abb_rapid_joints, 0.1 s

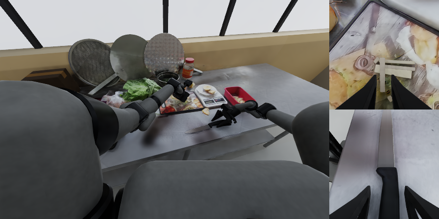R joints -17 60 -23 -85 19 -27 -89, 434 -245 20, -23 74 -64, 95 30 0, 45. L joints -37 -5 -35 -63 14 48 -18, 651 -89 28, 43 -47 -77, -73 -69 1, 19. Torso joints 635. Base. Camera 64 60 523, 69 0 -72, -1 -100 0
T_ROB_R: MoveAbsJ [-17.0,60.4,-23.3,-84.9,19.1,-27.1,-89.2], vmax, fine, tool0;
T_ROB_R: g_MoveTo 45.4;
T_ROB_L: MoveAbsJ [-37.2,-4.6,-34.9,-62.8,13.8,48.3,-17.5], vmax, fine, tool0;
T_ROB_L: g_MoveTo 18.9;
Set_torso [635.2];
Set_base [0.0,0.0,0.0];

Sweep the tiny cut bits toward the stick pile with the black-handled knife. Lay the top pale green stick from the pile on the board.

T_ROB_R: MoveAbsJ [-17.0,59.7,-23.3,-84.0,18.5,-27.7,-89.2], vmax, fine, tool0;
T_ROB_R: g_MoveTo 46.4;
T_ROB_L: MoveAbsJ [-36.9,-4.8,-34.9,-62.3,13.5,47.8,-17.5], vmax, fine, tool0;
T_ROB_L: g_MoveTo 19.8;
